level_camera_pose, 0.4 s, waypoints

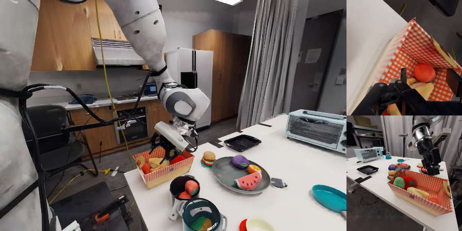R -87 350 552, -59 81 4, -74 -56 38, 56. Camera 486, -1 28 96, 100 3 0
R478587388441581504426444538056

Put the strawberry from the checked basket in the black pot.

R461612403442581502425446538056
